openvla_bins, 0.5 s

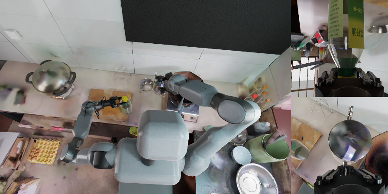R 124 -43 1154, -17 11 98, 90 -38 21, 11. L -169 27 1288, 94 -16 31, -30 -83 47, 43. Camera 1368, 0 -47 -88

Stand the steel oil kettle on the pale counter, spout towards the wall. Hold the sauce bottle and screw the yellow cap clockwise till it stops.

144 120 125 130 131 138 0 140 129 129 127 132 136 0
